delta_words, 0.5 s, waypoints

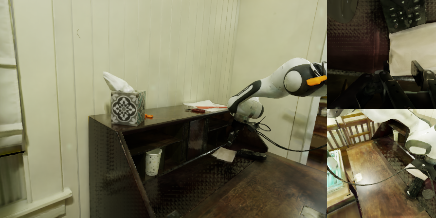R 454 414 1067, -19 97 14, -61 -1 -79, 38. Camera 467, 1 20 98, 100 -6 0

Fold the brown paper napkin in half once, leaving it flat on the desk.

R left 2 down 37 away 15 cw 1 close 1
